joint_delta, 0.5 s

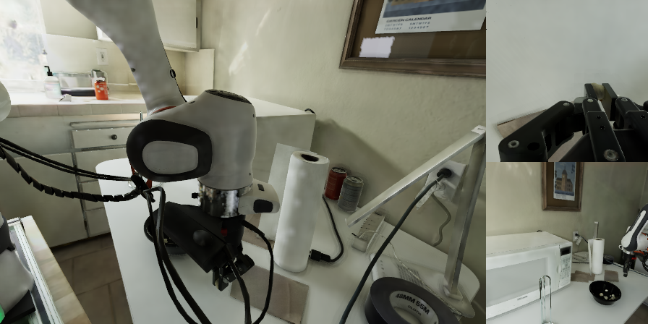R joints -42 6 0 -155 -2 162 -41, 303 -277 74, 0 -1 -100, 1 100 -1, 13. Camera 55 -513 453, 72 60 -36, 66 -75 8

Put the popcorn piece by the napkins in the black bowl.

R554423541446491470692487
